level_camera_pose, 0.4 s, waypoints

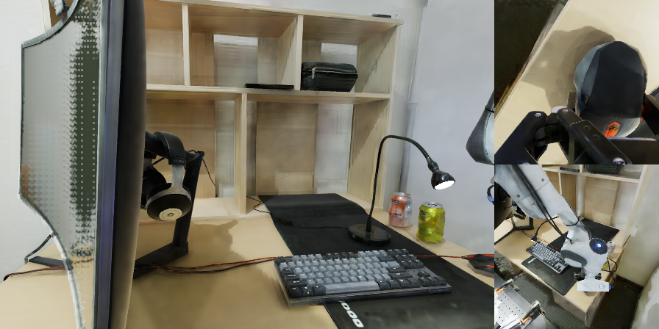R 608 314 520, -20 98 10, -71 -7 -71, 67. Camera 351, 0 15 99, 100 -1 0
R652579380480598510429493429067

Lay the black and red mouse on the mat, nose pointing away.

R651576379480597510429493430030
